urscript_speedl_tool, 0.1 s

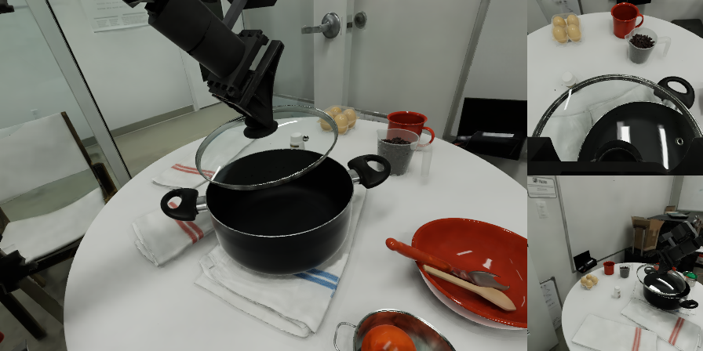R -28 151 404, 57 72 41, 58 1 -81, 42. Camera 356, -6 54 84, 99 11 0

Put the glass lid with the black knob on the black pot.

speedl(in_tool([0.000, 0.047, 0.009, 0.00, 0.05, 0.03]), a=5)
rq_move(255)
